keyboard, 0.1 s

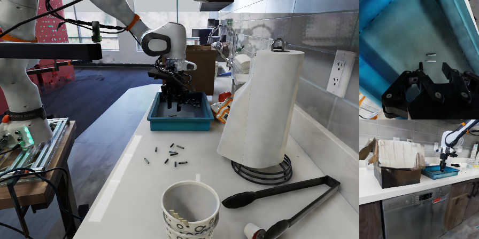R -24 339 929, -2 100 0, -79 -1 61, 49. Camera 380, 0 39 92, 100 0 0

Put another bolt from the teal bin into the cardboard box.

> f3 x1
